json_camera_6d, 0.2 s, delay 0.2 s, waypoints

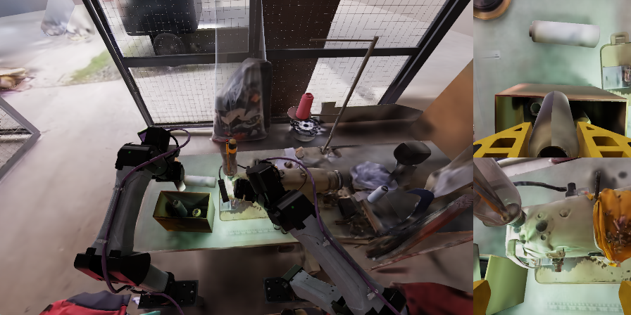R 56 101 645, -21 -9 97, 97 13 22, 86. L -229 66 681, 2 29 96, 100 -1 -2, 28. Camera 1196, -2 -64 -77
{"right": {"position": [0.056, 0.101, 0.645], "rotation": [0.145, -0.988, -0.056, 0.968, 0.130, 0.216], "gripper": 0.086}, "left": {"position": [-0.229, 0.066, 0.681], "rotation": [-0.007, -0.958, 0.286, 1.000, -0.014, -0.020], "gripper": 0.028}}

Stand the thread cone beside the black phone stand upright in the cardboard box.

{"right": {"position": [0.096, 0.035, 0.656], "rotation": [0.141, -0.960, -0.241, 0.955, 0.067, 0.291], "gripper": 0.088}, "left": {"position": [-0.221, 0.076, 0.667], "rotation": [-0.040, -0.960, 0.276, 0.999, -0.041, 0.002], "gripper": 0.000}}
